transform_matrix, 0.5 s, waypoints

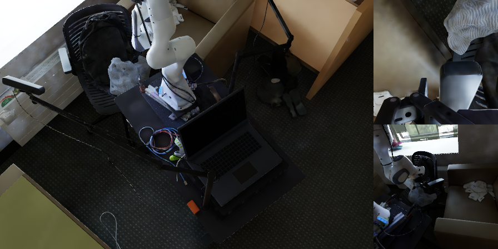R 402 -74 -5, 28 -8 -96, 25 97 0, 88. Camera -975 583 1856, 37 -26 -90, -56 -83 1
matrix: -0.926 0.250 0.283 0.402 0.239 0.968 -0.076 -0.074 -0.293 -0.003 -0.956 -0.005; gripper: 0.088

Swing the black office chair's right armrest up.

matrix: -0.926 0.247 0.286 0.402 0.236 0.969 -0.073 -0.075 -0.295 0.000 -0.955 -0.013; gripper: 0.043
